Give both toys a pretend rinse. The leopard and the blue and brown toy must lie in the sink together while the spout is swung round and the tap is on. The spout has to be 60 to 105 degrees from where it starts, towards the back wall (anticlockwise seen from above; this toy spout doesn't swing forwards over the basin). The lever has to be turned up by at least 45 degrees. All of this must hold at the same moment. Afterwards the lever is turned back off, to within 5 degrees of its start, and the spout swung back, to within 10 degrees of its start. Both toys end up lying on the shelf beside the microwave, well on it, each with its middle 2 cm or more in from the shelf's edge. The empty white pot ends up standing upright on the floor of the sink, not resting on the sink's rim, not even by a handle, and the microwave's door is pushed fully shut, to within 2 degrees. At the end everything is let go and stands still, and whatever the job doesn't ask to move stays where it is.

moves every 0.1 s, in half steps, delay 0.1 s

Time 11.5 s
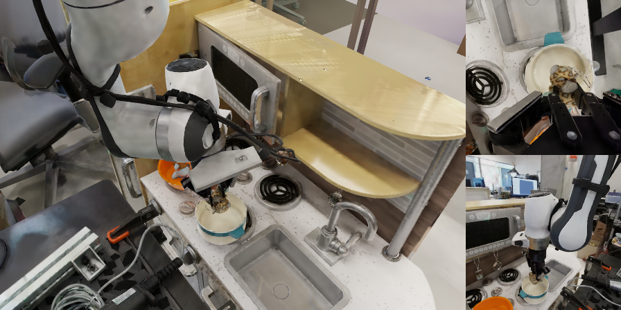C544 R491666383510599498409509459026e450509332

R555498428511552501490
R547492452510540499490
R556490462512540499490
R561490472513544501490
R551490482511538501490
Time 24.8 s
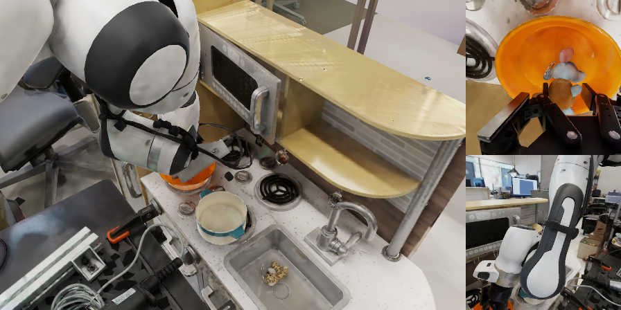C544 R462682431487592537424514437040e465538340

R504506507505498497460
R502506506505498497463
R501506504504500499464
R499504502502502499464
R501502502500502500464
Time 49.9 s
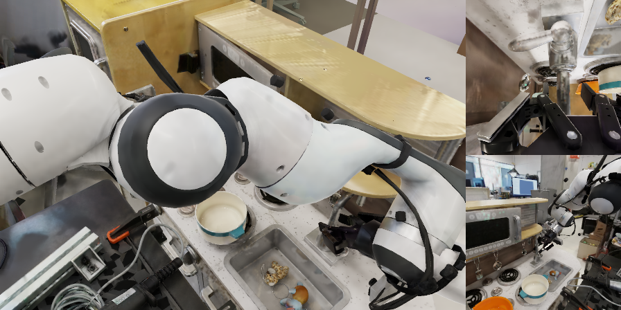C544 R554671376459556572413500451050e481569323

R497502503
R496502501
hold
hold
hold
hold
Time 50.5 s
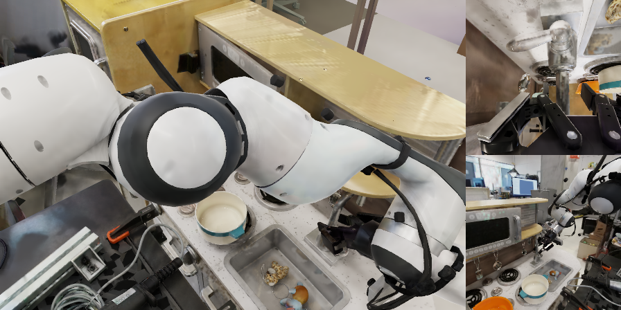C544 R553671376459555573413500451050e480568323

hold
R520480472494512508500
R535460445488524516500
R543466445482534525500
R544474453479538530500
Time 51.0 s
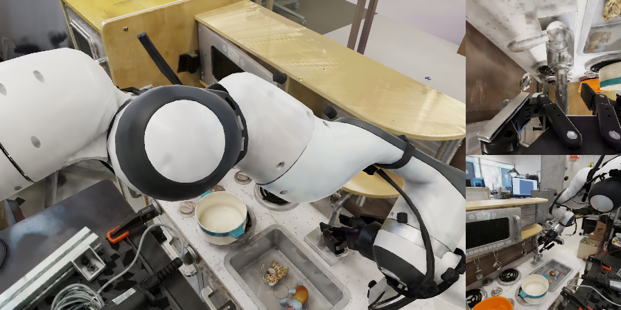C544 R556668372462556574409494458050e481566323

R537494474478540533500
R532512489476540533500
R532524498473540532500
R533526502473540532500
R533530502473540532500
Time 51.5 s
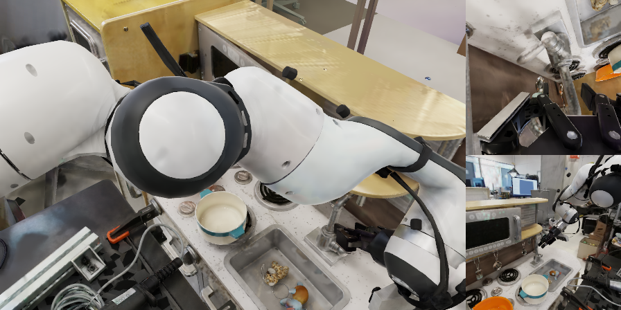C544 R561667368468558575406472482050e481564322

R533532502473542532500
R533534502473542532500e502514493
R533536502475542531500e504516493
R533536502475540531500
R534530497475540531500
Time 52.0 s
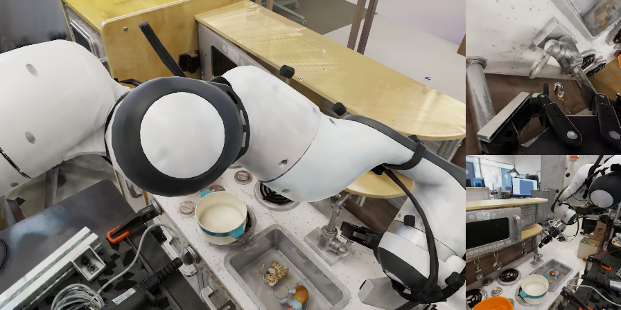C544 R565671370476562574412454510050e481564323

R538528494473538532500
R538530494473538532500
R537534499471538532500
R535540499471538532500
R525552508474530527500
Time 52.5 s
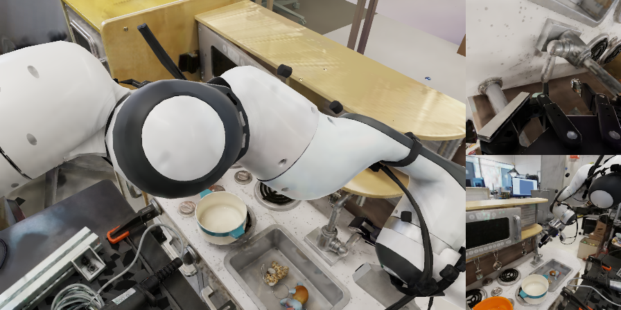C544 R570672369481566572426442533050e481565323

R516558514479524522500
R511560518482518517500
R509558518483514513500
R508548514486508508500e505540480
R507540513489506505500e507534478
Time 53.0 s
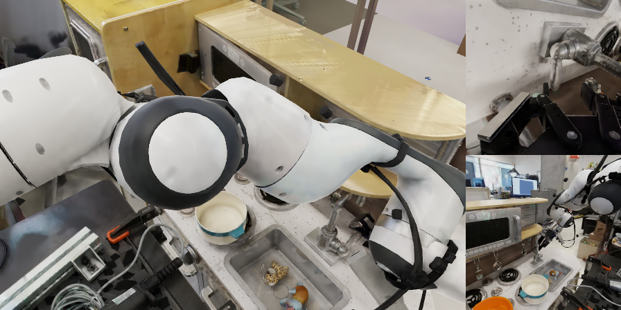C544 R571679372482570569439437548050e480570323

R509532512493504504500
R512524507494504502500
R513522503
R513524501
R511526503
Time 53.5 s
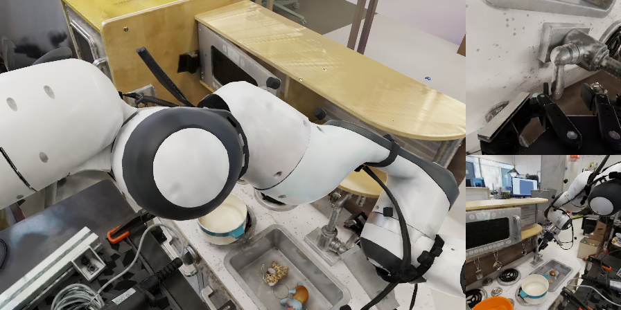C544 R570682375482571568440437549050e480571323

R511524501
R512522499494502502500
R514520496494502502460e508526475
R513518495494502502460
R515516494494502502460
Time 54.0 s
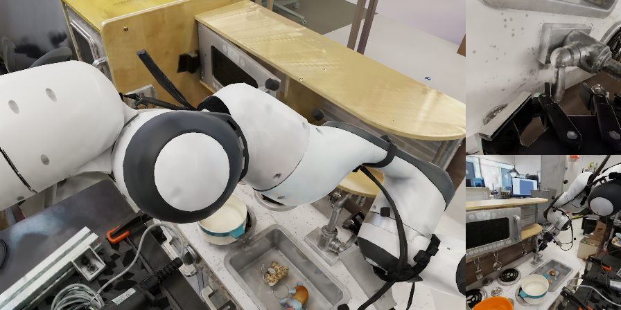C544 R569684376482571568439438550036e480572323

R517510493496502501464
R514506498498502501474
R513504503498500501479
R513504501499500498479
R513502501499500496479
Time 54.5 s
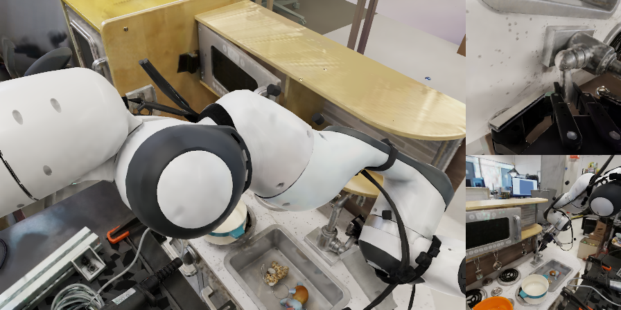C544 R569685375481572567442437551020e481573321

R513500501
R511500501
R511500501
R511500501
R511500501
R511500501
R511498501
R510498499
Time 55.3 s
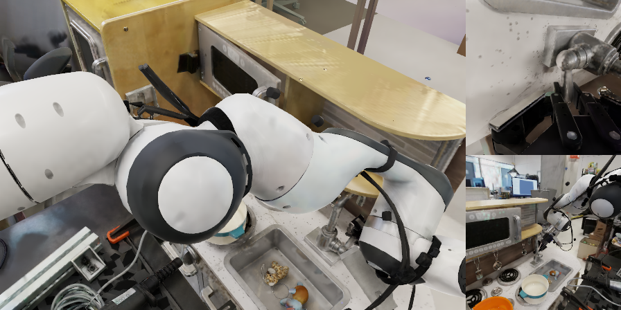C544 R570685375481572567441437551020e481574320

R510498499
R510498499
R510498499
R510498499
R510498499
R510498499
R510498499
R510498499
R510498499
R506492500506500484490
R502488499513502472490
R499480498521502461490
R499474496523504455490
R495466495523506453490
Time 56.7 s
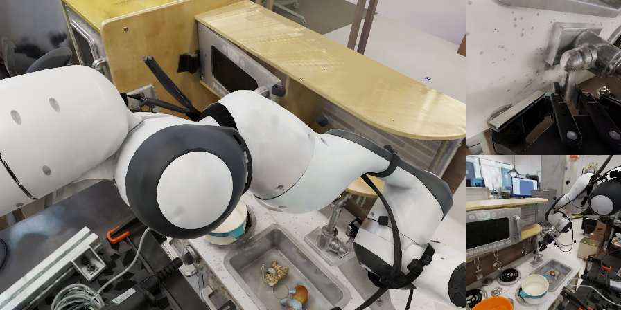C544 R570685376487569572436439547020e481571321

R494464493520508449490
R492464492520508449490
R489462490520508449490
R487462489520508449490
R484460488520508451490
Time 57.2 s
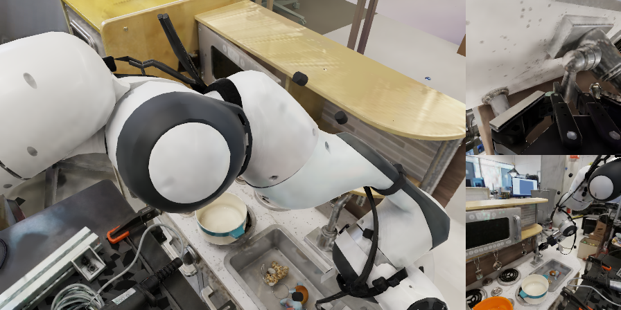C544 R570682375507556582421452539020e481562323

R484460488522508451490
R482460486523508453490
R479460485525508452490
R477460483525508452490
R475464482525508452490
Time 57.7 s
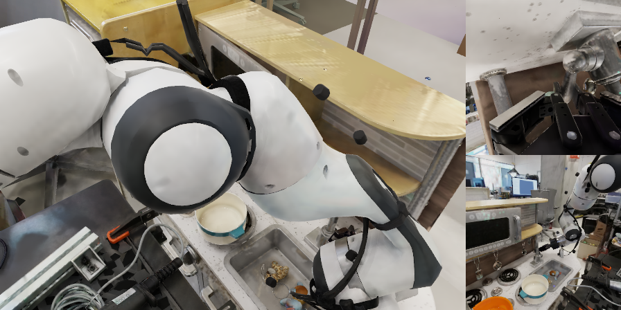C544 R569679374523540589413468537021e482558320

R472470479525508454490
R475476482518506464490
R478480485510504477490
R480484487504502484490
R480488489501502489490
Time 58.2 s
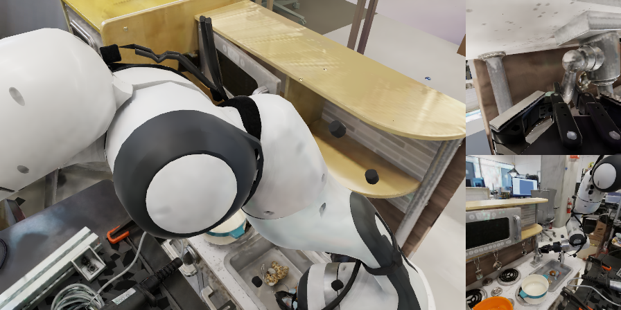C544 R568676373531526592409479537021e484558317

R481488491502502491490
R481488491500502492490
R483488490500502494490
R483490492
R484492494
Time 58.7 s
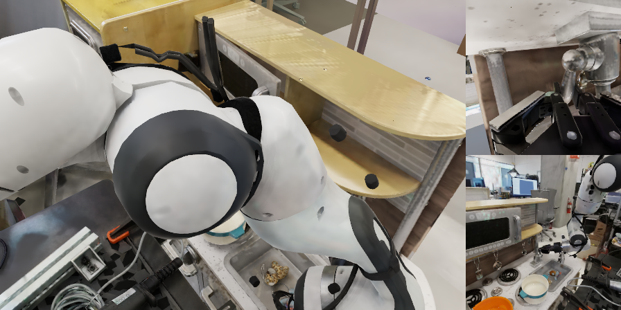C544 R568676372533524591409482537021e484558317

R486492495
R489494499
R494496500
R497498503
R497500505
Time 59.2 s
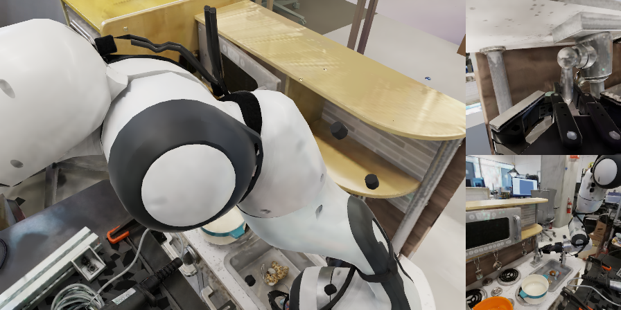C544 R566675371534524591409483538020e484556317

R500500506
R500500506
R500500506
R500500506
R500500506
R500500506
R500500506
R500500506
R500500506
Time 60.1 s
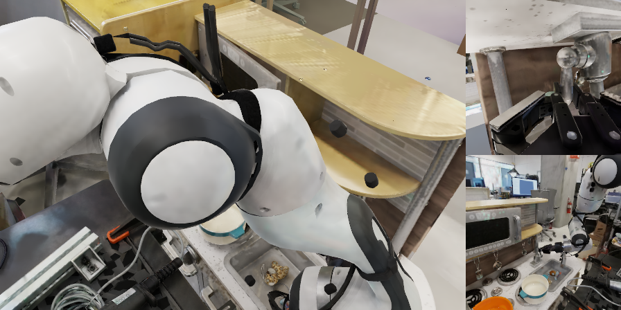C544 R566675371534524591409483538020e483555317

R500500506
R506504507494498510490
R510510508489496520490
R516516512481494530490
R518522514476494533490
R520526513472494534490
R520528513472496534490
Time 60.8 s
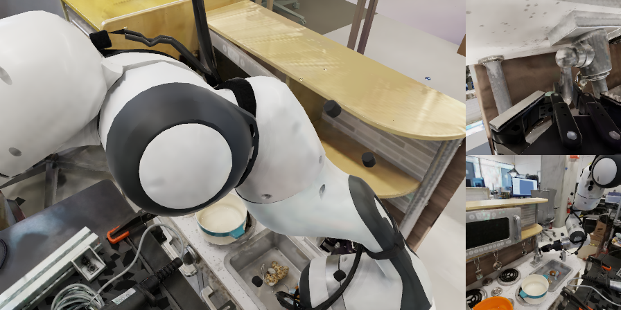C544 R567676372526536590412470537020e482555320

R518530512474496534490
R517532510474496534490
R515534509474496534490
R515536509476496533490
R514538507476496533490
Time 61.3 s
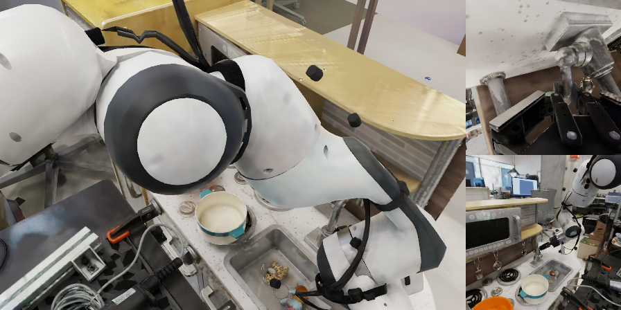C544 R568678374514552584418458539020e481555323

R512540507476496535490
R512544505476498535490
R511546503476498535490
R509542502484498525490
R506542500484498525490
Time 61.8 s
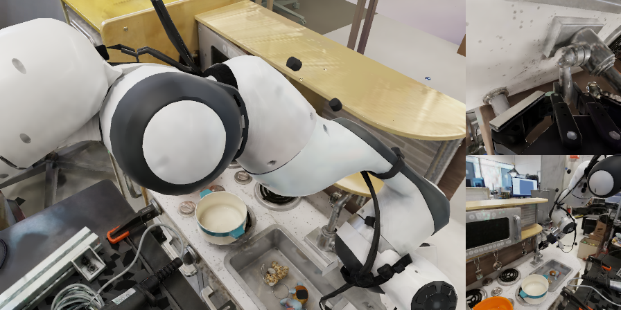C544 R570681375498566575429446545020e480561325

R506546498484498527490
R503548497481496532490
R501552498481496536490
R501548496486496526490
R501542496492498517490
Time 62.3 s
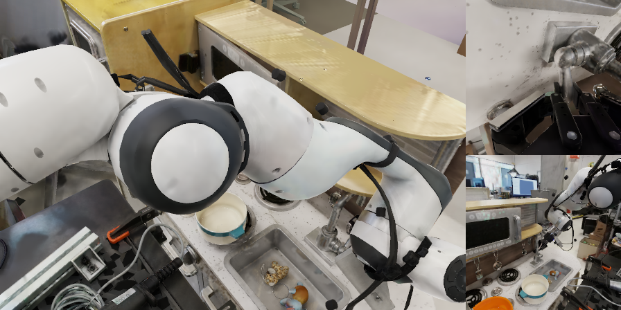C544 R570683375485572568439440551021e480568323

R498538494498498507490
R498536494
R498534494
R498534494
R498532492
